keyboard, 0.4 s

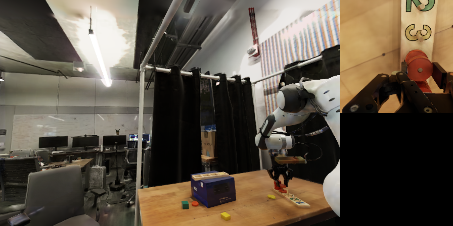R 654 338 872, 0 100 0, -99 0 13, 36. Camera 392, 1 -14 99, 100 4 0

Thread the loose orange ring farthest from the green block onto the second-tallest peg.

> f10 x31
